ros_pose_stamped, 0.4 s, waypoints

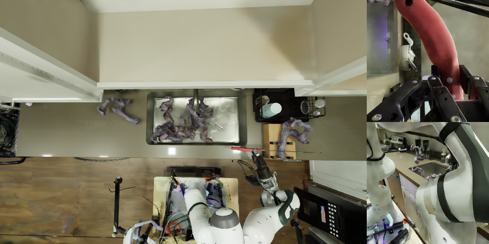R 359 -319 149, 91 42 2, -1 -1 100, 31. Camera 420 54 1150, 9 6 -99, 5 -100 -6
pose: {position: {x: 0.3592, y: -0.3192, z: 0.1491}, orientation: {x: 0.377, y: 0.590, z: 0.603, w: 0.381}}
gripper: {position: 0.0309}

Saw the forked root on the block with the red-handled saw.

pose: {position: {x: 0.3519, y: -0.3336, z: 0.1491}, orientation: {x: 0.377, y: 0.597, z: 0.603, w: 0.371}}
gripper: {position: 0.0003}
